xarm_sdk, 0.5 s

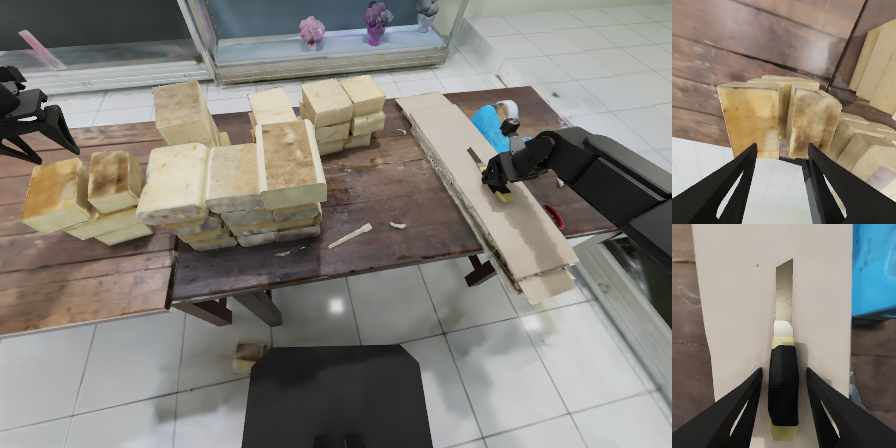R 633 -400 55, 33 7 -94, 21 -98 0, 50. L 567 512 206, 0 0 -100, 39 -92 0, 57. Base. Camera 215 25 545, 51 -3 -86, -2 -100 2
right.set_servo_cartesian([633.3, -399.9, 55.4, -179.9, -19.5, 12.3])
right.set_gripper_position(424)
left.set_servo_cartesian([566.7, 511.8, 205.9, 179.8, 0.2, 22.9])
left.set_gripper_position(485)
base.move(0.0, 0.0, 0.0)

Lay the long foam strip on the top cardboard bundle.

right.set_servo_cartesian([631.1, -381.7, 78.4, -180.0, -18.4, 13.2])
left.set_servo_cartesian([566.6, 511.8, 205.8, 179.8, 0.3, 22.9])
left.set_gripper_position(493)
